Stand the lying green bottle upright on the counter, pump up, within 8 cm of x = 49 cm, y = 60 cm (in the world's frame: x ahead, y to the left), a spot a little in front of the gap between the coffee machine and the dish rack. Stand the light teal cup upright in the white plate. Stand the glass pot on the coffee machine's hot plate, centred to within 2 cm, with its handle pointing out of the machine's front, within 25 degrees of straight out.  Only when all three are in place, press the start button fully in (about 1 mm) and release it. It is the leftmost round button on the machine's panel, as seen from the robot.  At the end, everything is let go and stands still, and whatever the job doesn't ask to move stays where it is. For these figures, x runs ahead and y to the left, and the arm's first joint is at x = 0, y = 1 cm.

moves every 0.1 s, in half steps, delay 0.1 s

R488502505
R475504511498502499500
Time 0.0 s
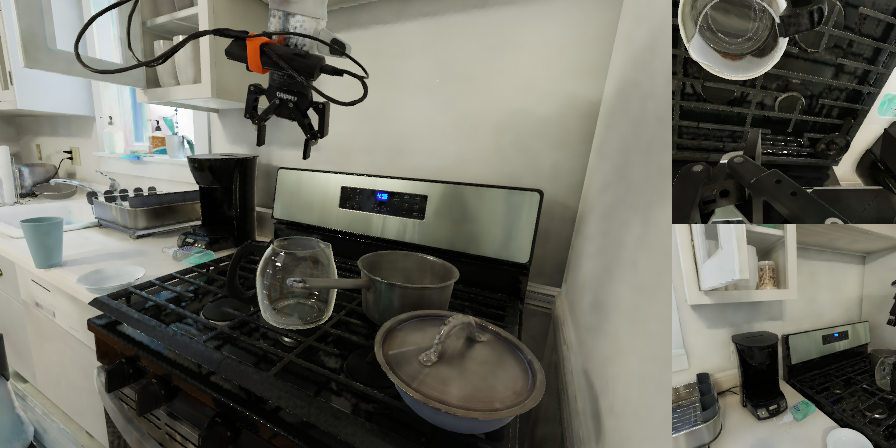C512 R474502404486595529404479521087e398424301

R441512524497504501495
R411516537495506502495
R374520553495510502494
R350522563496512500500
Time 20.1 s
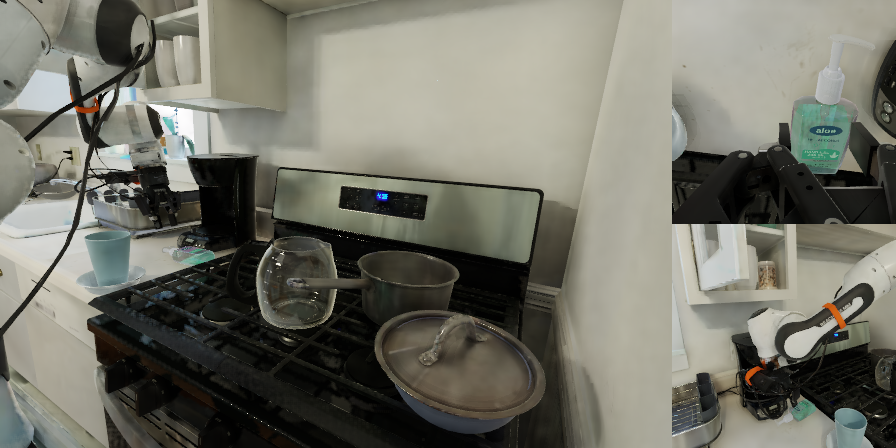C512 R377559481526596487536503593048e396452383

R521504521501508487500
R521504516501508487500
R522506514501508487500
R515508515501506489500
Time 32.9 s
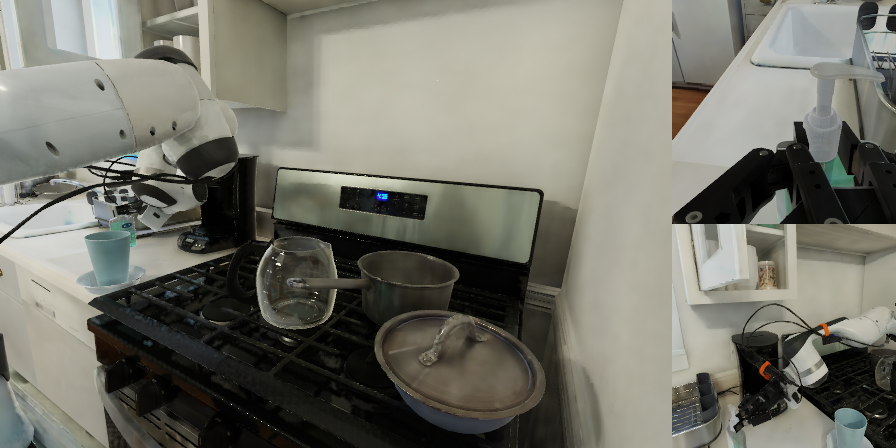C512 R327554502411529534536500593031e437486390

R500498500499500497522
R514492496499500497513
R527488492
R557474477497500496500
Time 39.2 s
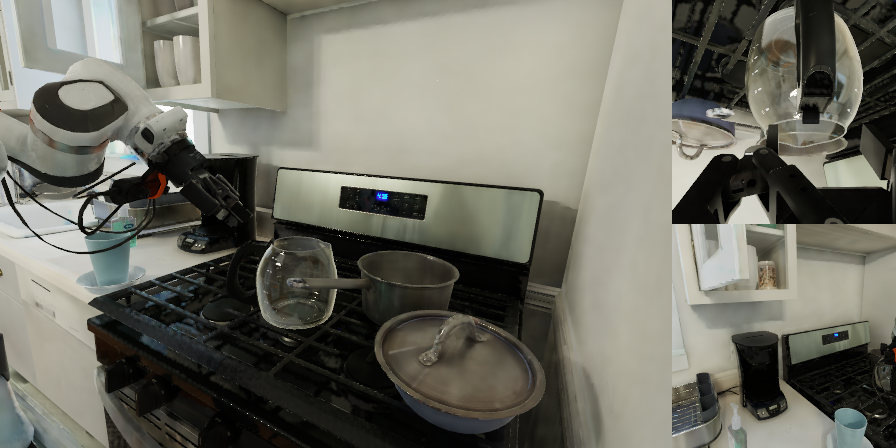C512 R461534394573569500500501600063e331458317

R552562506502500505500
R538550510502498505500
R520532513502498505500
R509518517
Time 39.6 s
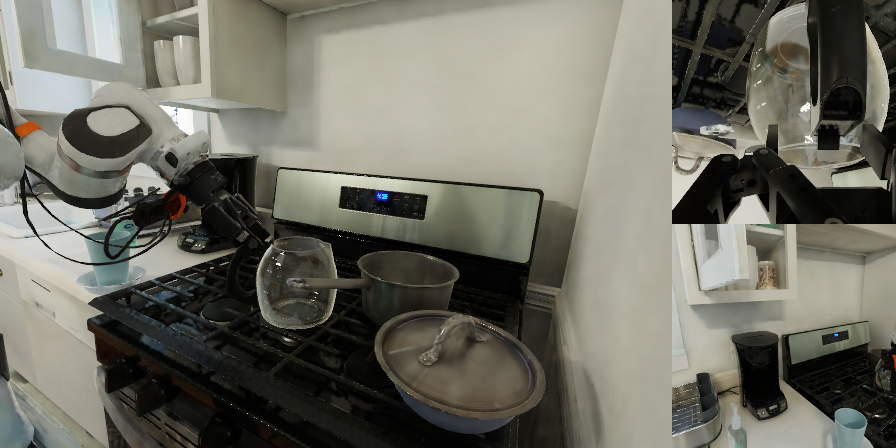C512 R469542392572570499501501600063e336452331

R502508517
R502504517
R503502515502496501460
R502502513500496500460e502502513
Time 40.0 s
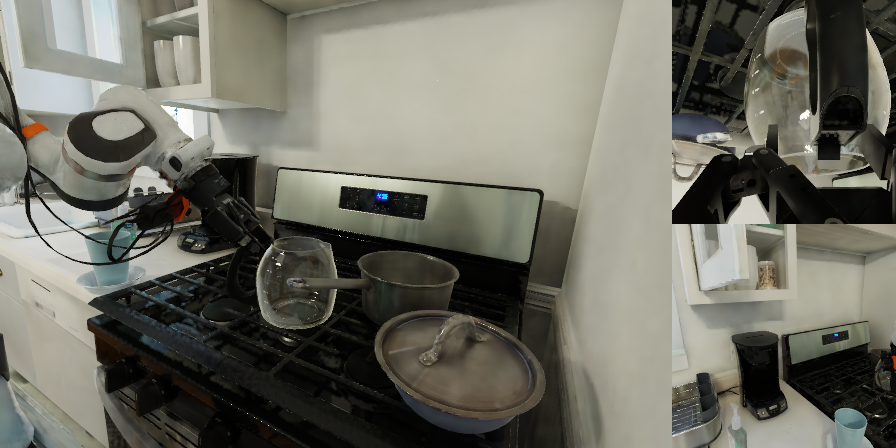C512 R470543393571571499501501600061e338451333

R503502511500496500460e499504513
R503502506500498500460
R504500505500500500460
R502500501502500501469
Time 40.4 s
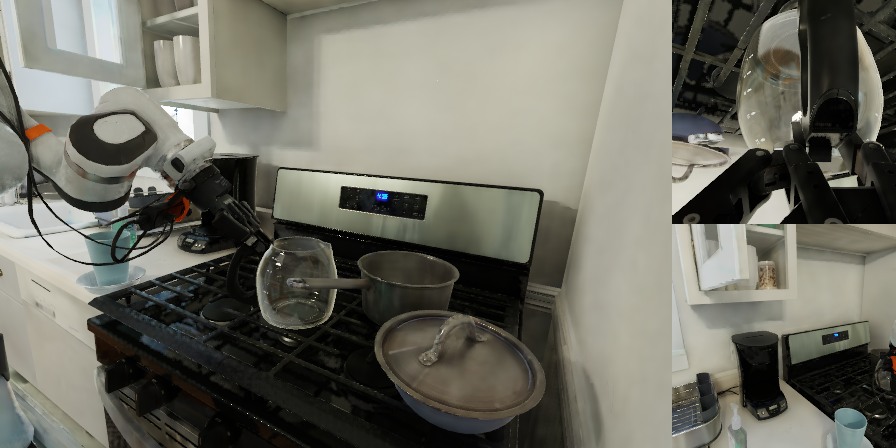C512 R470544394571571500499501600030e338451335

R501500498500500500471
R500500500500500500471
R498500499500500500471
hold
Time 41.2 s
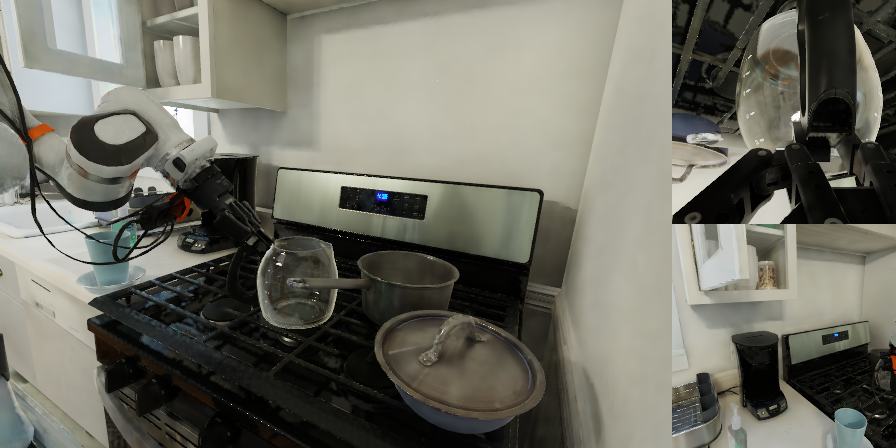C512 R470543395570571500499501600029e338451334

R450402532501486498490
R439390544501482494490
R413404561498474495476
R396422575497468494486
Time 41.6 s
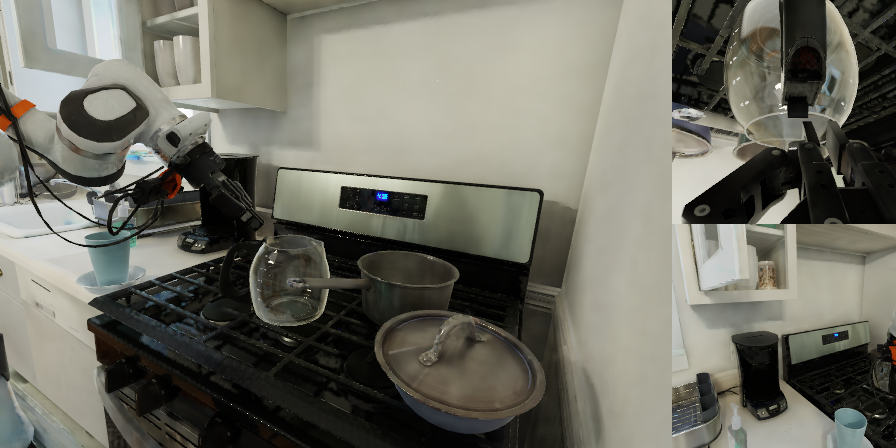C512 R463533401569572507491499600009e336452323

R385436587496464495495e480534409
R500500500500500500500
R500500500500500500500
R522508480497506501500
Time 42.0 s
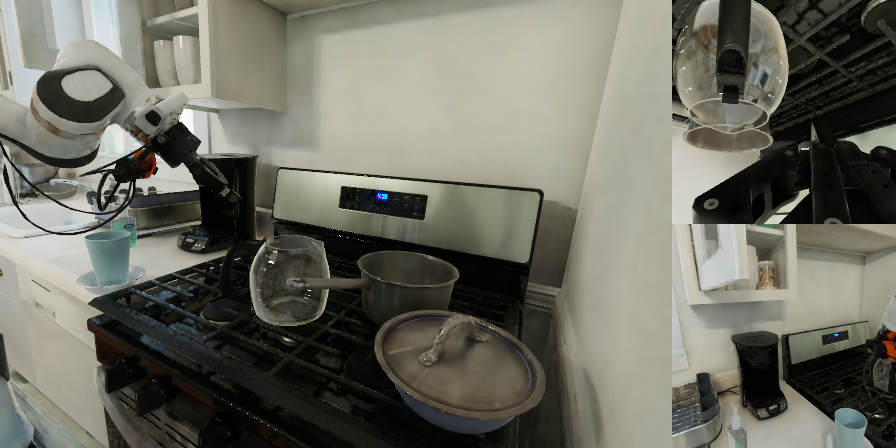C512 R451526412568571517477498597000e333456313

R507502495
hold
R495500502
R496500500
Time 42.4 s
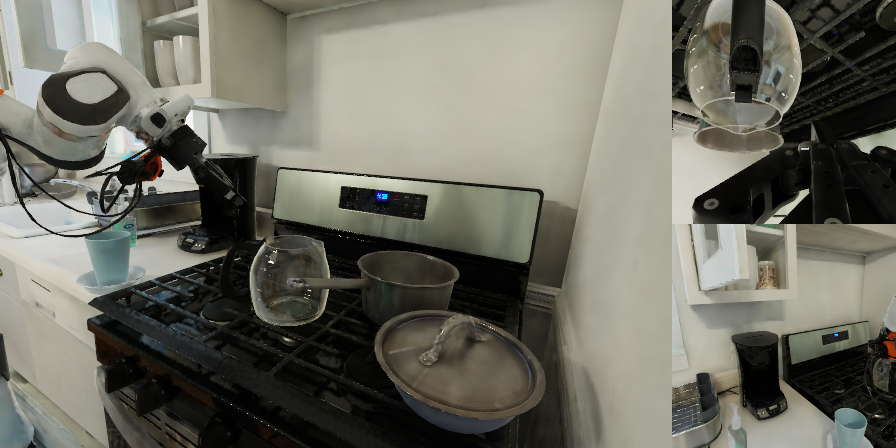C512 R454526410569571515479499598000e333456315

hold
R498504487502504501540
R499508477501508503540
R503516454500514504540
R508522433499522506540
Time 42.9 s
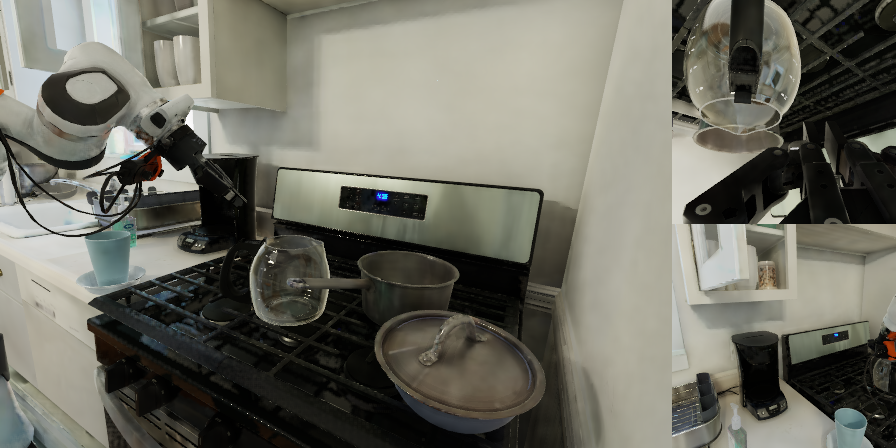C512 R454527410568571515479499598016e333456315

R510526421499526506540
R513524416500528504536
R521528429499524502527
R527532444500518500518
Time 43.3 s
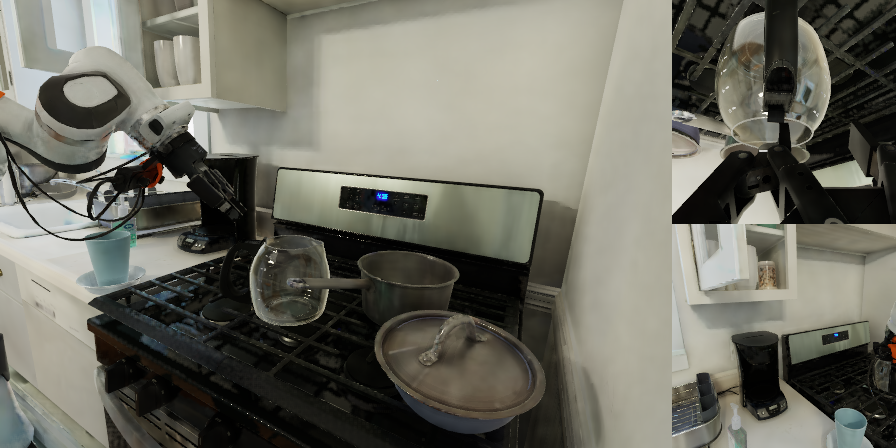C512 R455531402567574508488500599052e333456315

R534540460501514498509
R541548475501510498500e510486560
R545550486503508499500e518478574
R544550490502506501500
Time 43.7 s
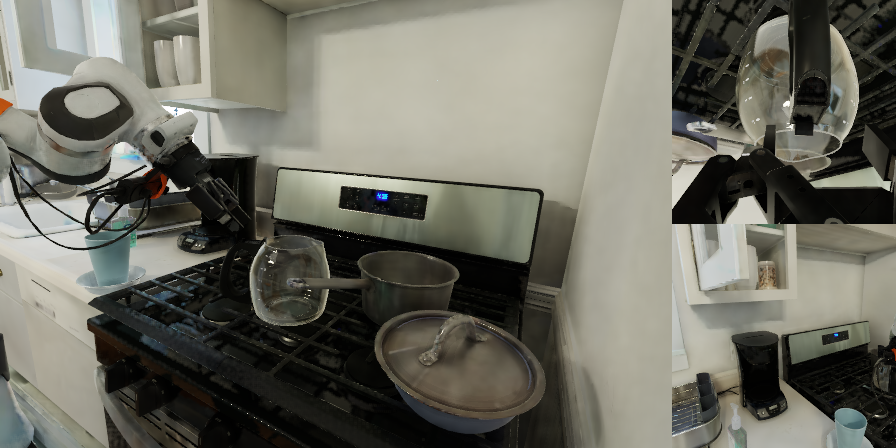C512 R459536397567574504493501600066e333456319

R538542494
R530536496
R517524498
R509514500
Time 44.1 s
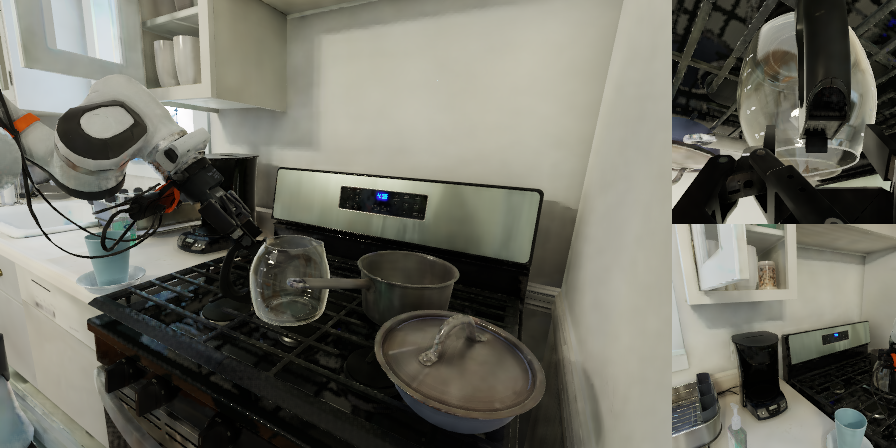C512 R465542396567574503495501600066e336453328

R503508502
R502504501
R502502501500500500460e493510508
R503500499501502498460e492512507
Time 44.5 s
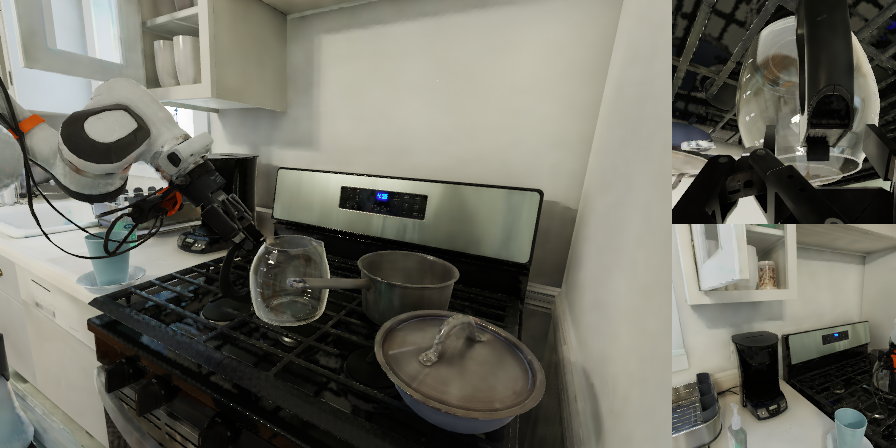C512 R465543397567574503495500600064e337451330

R504498500501502498460
R505496498499502497460
R505494498499502497460
R504494497499500497466
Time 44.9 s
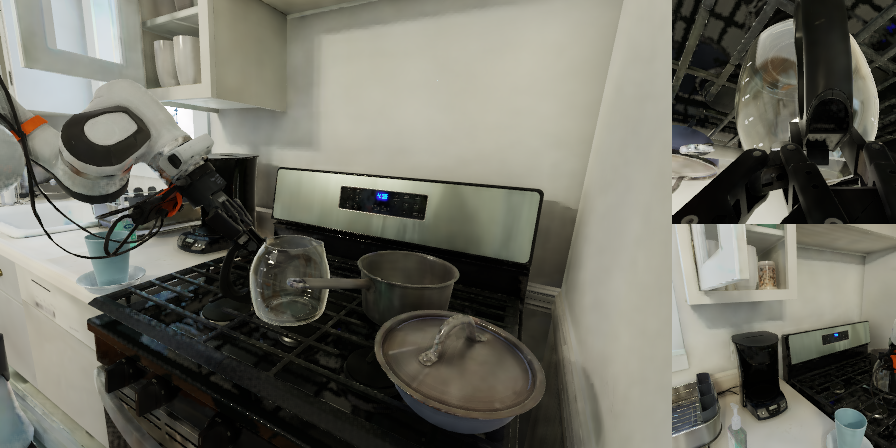C512 R465544397566575503495500600031e337451331

R503494499499500497471
R501496498499500497471
R501496498501500498471
R501496498
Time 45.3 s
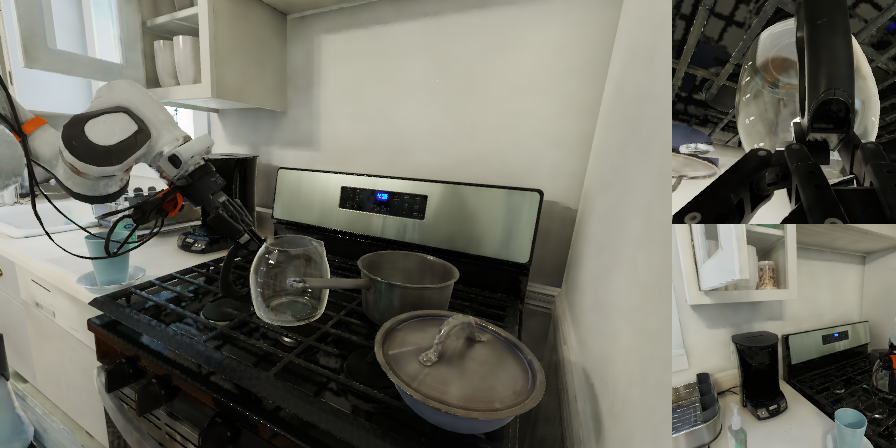C512 R465544397567575503495500600029e337452331

R504496497
R504496497
R502496497
R501496498
R501496498
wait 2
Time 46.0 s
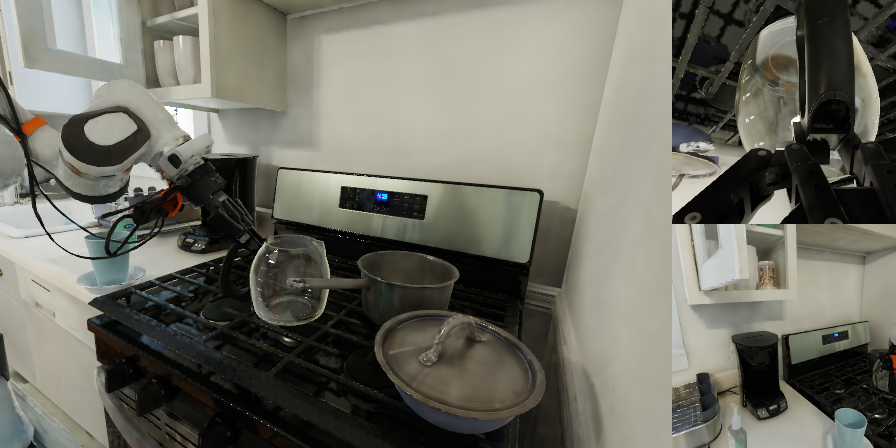C512 R465544397567574503495500600029e337452331

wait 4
R495488502
R491478504
R478452511500494500490
R466428515497492501490
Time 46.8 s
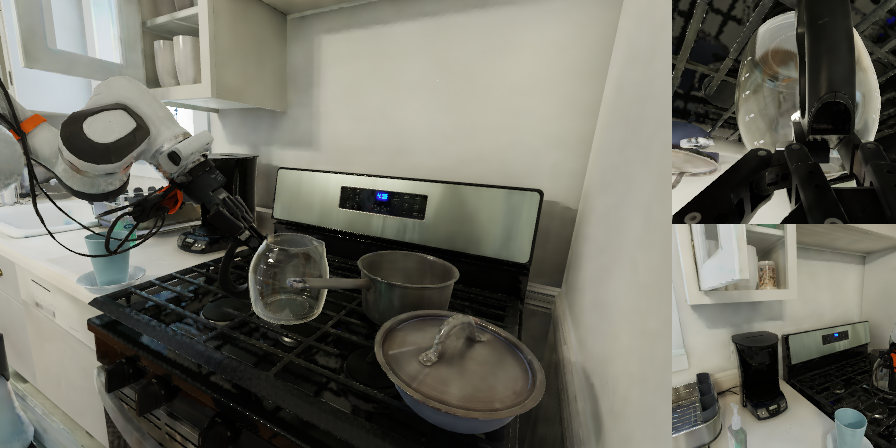C512 R465542397567574504495499600029e336453329

R447414532498486499490
R434406548497480498490
R415416574496472495490
R399428590494466494490e482534430
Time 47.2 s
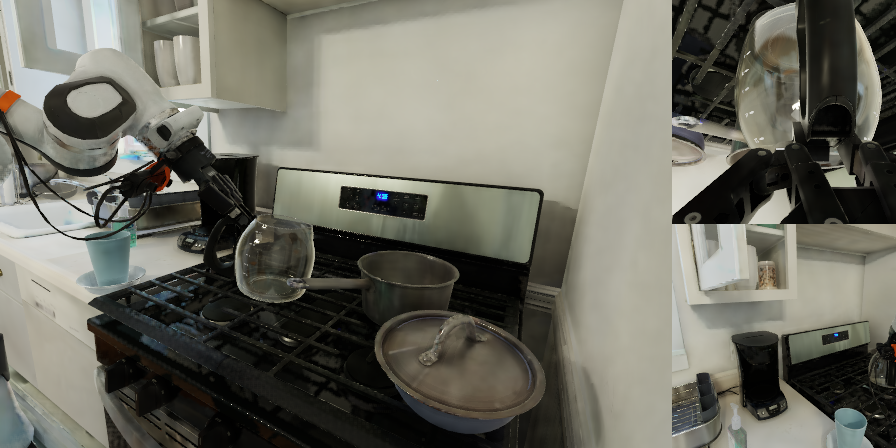C512 R458531402565575511487497599029e332456318

R389442605493462496490e493520448
R383452611493460496490
R382458617494458499490
R381462619494458499490
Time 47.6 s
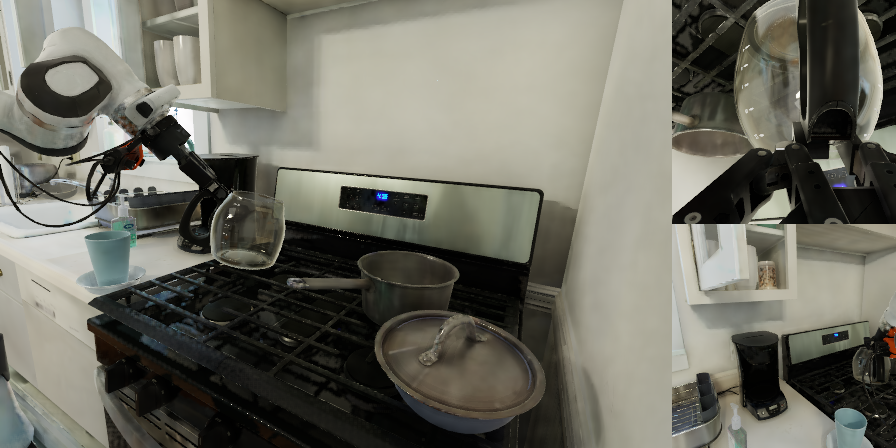C512 R441522417564573524467498594029e331460307

R376472619495458502490
R373480621494456503490
R367488623493456505490
R364492624494456506490
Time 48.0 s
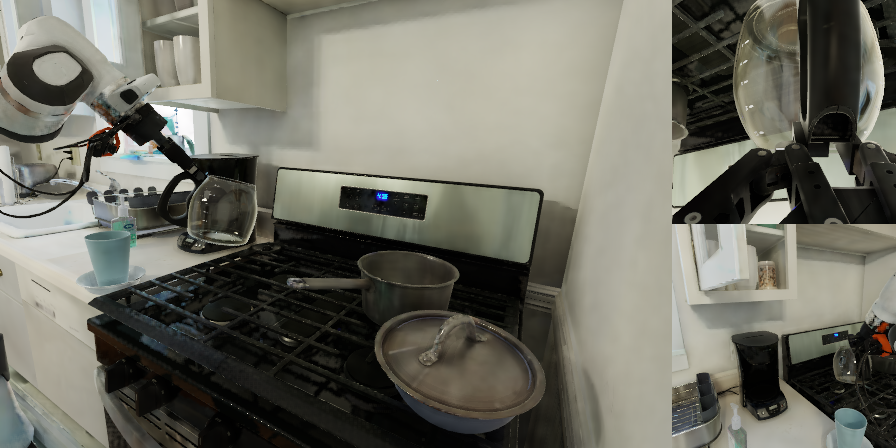C512 R423516433559572537447500585029e333458304

R360498623497454505490
R357502624497454505490
R353508619497454505490
R349510619497454505490
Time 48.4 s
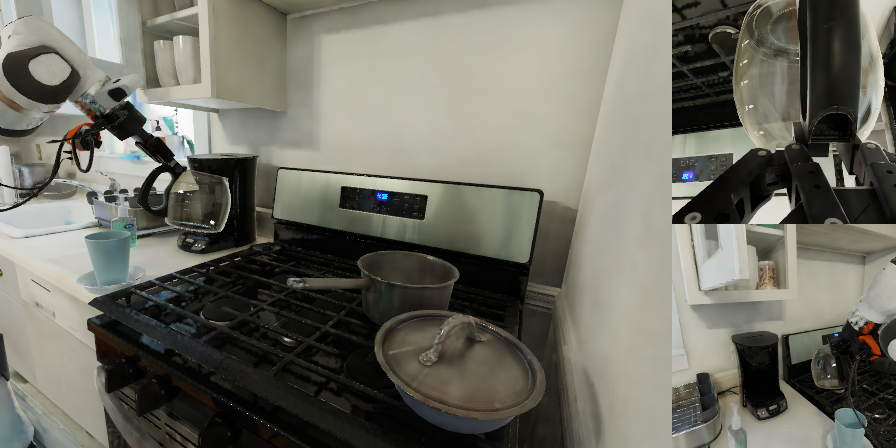C512 R402515448550572548430501571029e336453306

R354512618497456505490
R361514617499456506490
R387524611499464506490
R412532604499470506490
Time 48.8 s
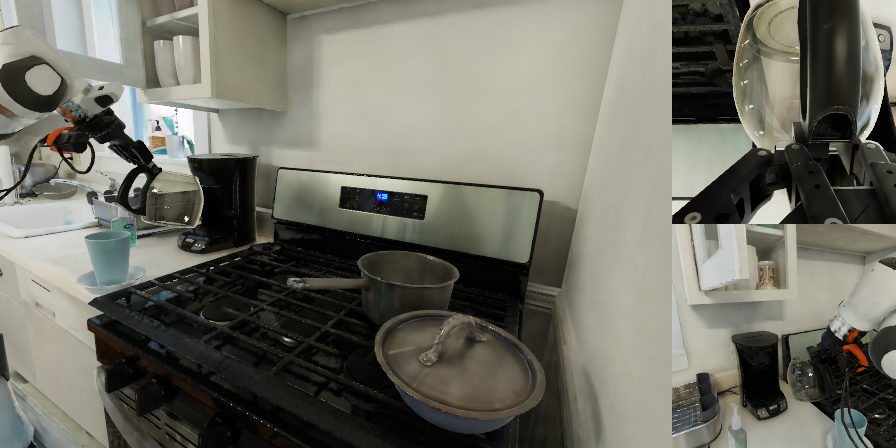C512 R381518461539573557416502554029e339449312

R439548597499478506490
R458556591499482506490
R472560583501486507490
R478556577502490508490
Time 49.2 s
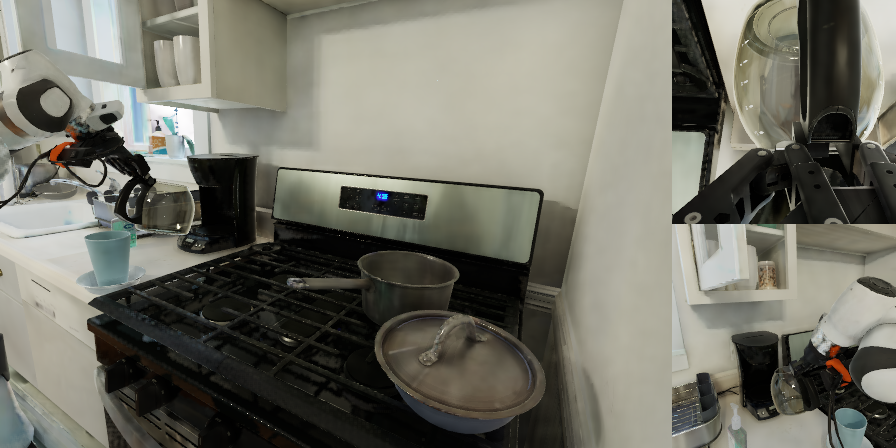C512 R372528471533574559411504545029e340447323

R479538566502492508490
R478520556504494509490
R476498546505494507490
R475484536505494507490
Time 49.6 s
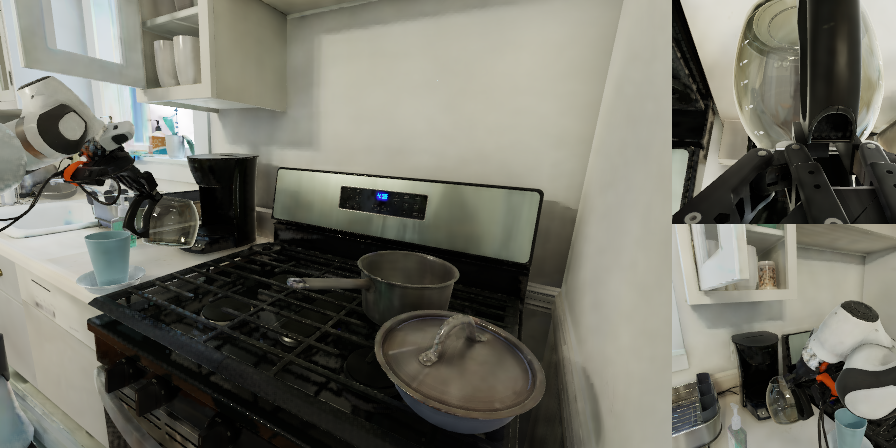C512 R373538477532574559410504543029e340448333

R475476532505494507490
R477474528507496508490
R478474527507496508490
R478474527505496507490
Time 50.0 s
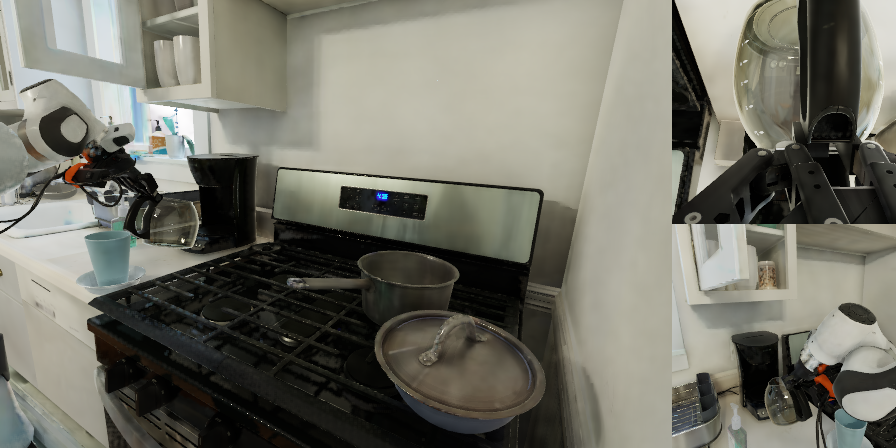C512 R372538478531574559409504542029e340449335

R482478524504496509490
R487484516502498508490
R493492508
hold
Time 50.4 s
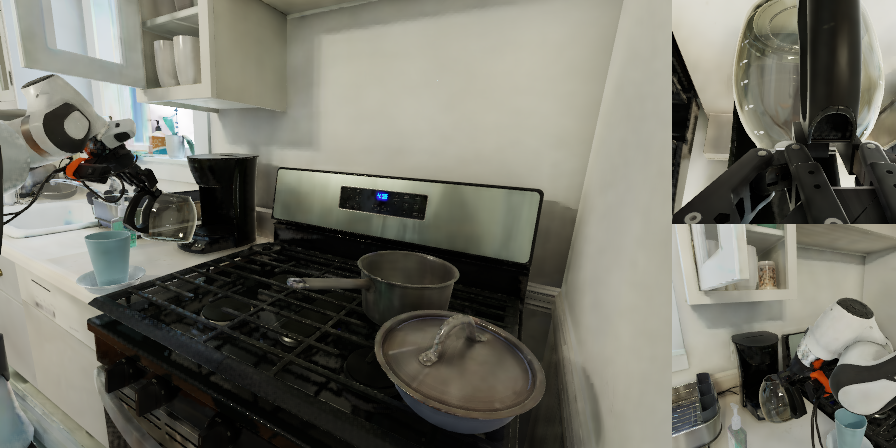C512 R370535481528574562409501541029e343447336

R497504496
R497506496
R500506496
R504504497
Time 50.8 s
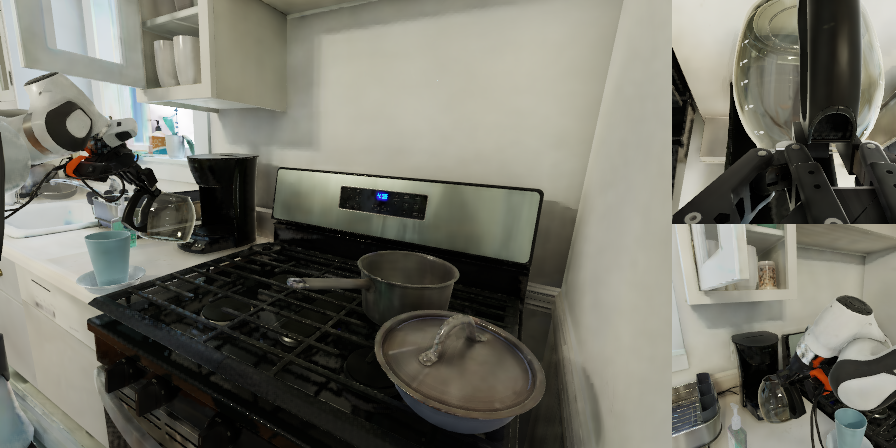C512 R369535481526575561408499540029e344445337

R505502498
R507500499
R507500499
R507500499
R512490507
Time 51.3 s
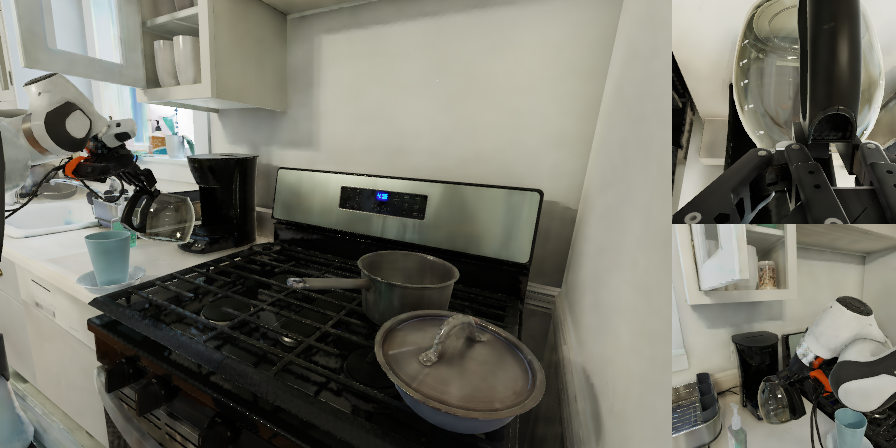C512 R369535481526575561408499540029e344445337

R516478516
R522468531
R526460544500500500490
R529466560
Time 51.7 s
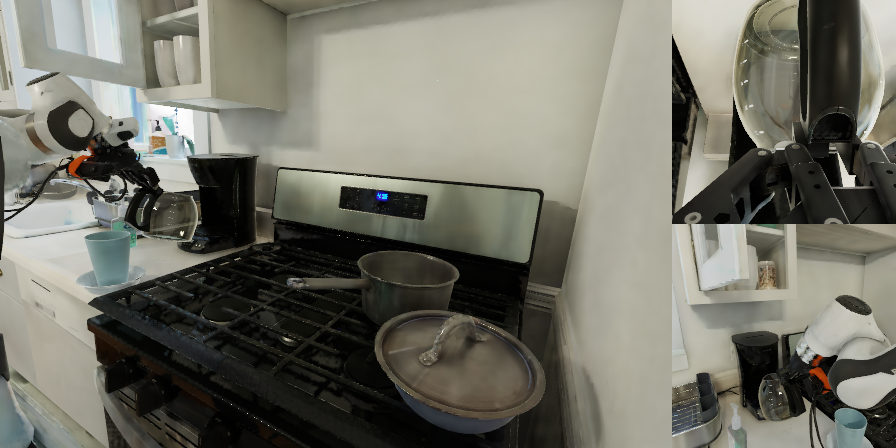C512 R371534483527574562409499541029e344446338

R531476568
R529488571495498502490
R526496572494496503490
R523500573494494503490
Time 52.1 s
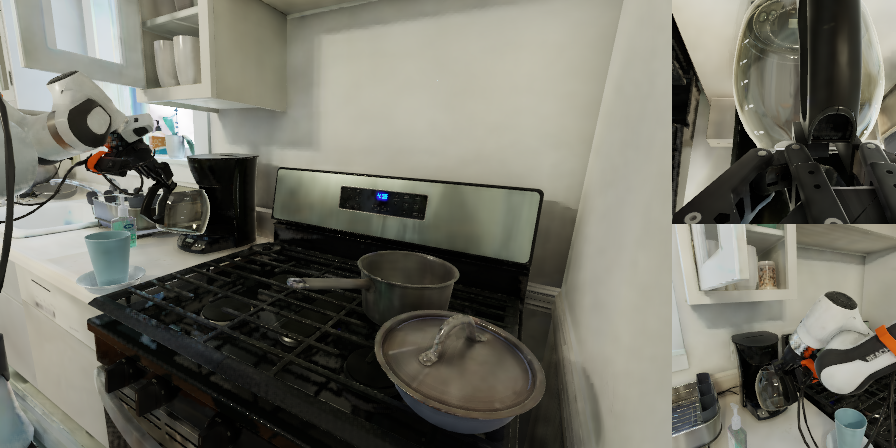C512 R377531491529572563410499543029e346446345

R521500573494494503490
R518502570497494501490
R517502567504494497490
R515508559513494493490
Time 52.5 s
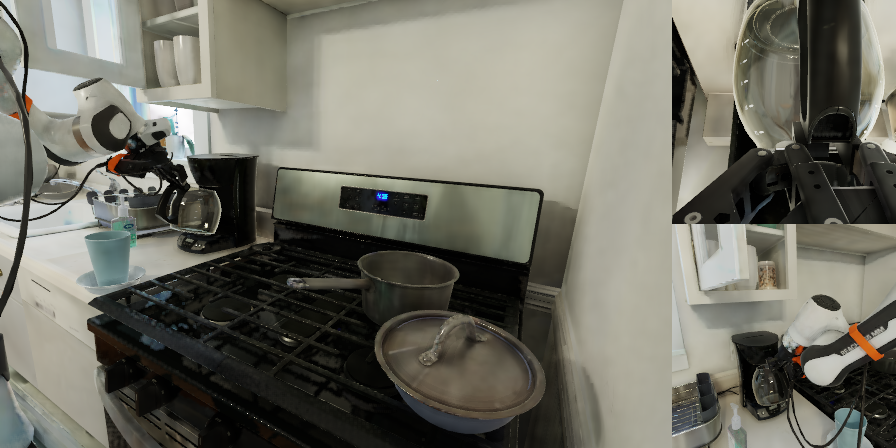C512 R383533500528573562410498543029e350448354

R513514555523494488490
R513520551528494483490
R514522549529496484490
R517520548527498488490
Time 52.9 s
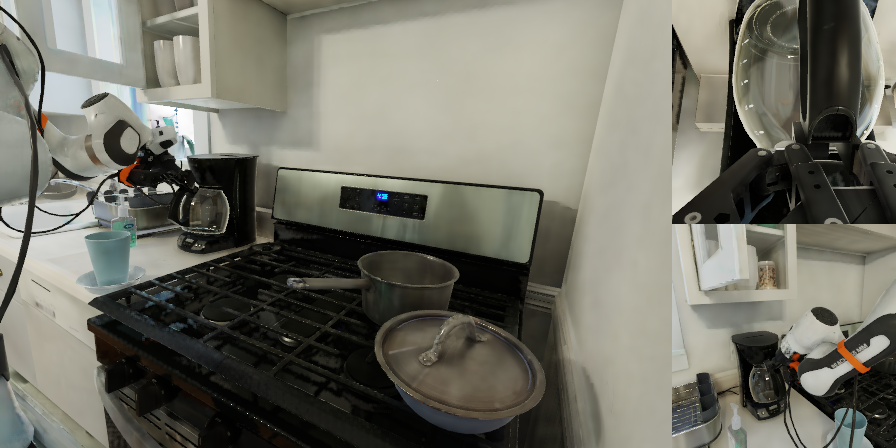C512 R386535506531565570409499541029e349453360

R519516547524500490490
R514510540516502495490
R509506533512502500490
R500502525506502501490
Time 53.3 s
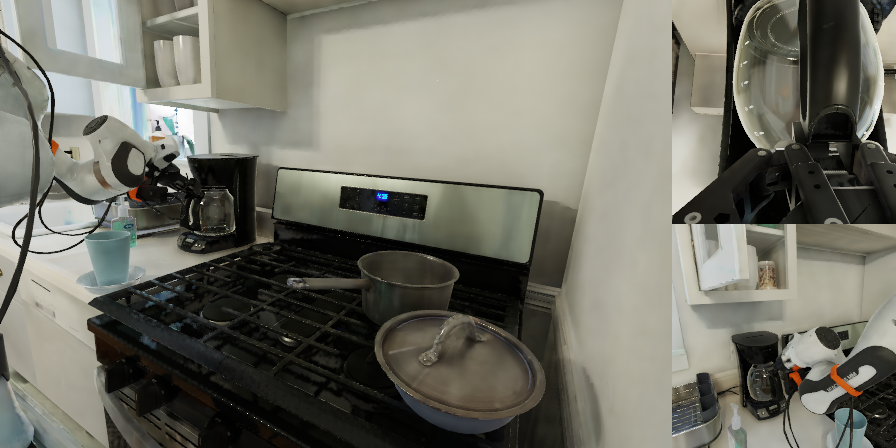C512 R390539511534555576408501540029e347460365

R495502518
R492502514
R493502512
R493502512
